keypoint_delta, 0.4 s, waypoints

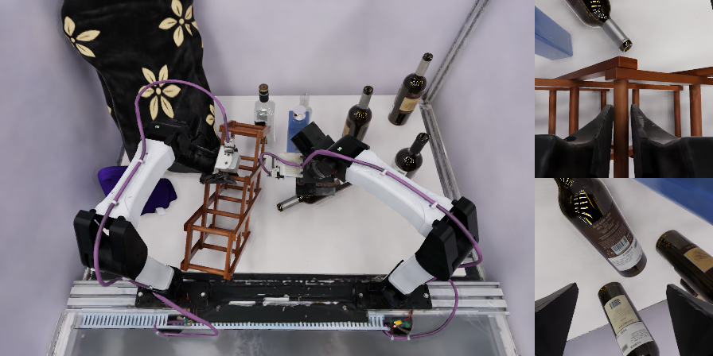R 131 771 455, -11 90 43, 2 -43 90, 84. L -107 744 423, 81 59 -7, -21 16 -96, 12. Camera 968, -2 87 49, 100 3 0

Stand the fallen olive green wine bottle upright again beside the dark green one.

R493570533589493457490538459 L499501501502500511497504487
